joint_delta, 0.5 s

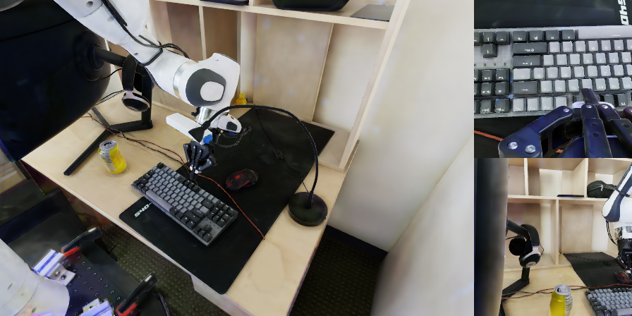R joints -4 23 -2 -119 3 117 -3, 465 -40 102, -42 8 -90, 12 99 3, 0. Camera 92 -466 635, 62 44 -65, 58 -81 0

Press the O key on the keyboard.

R514485501427477566506501
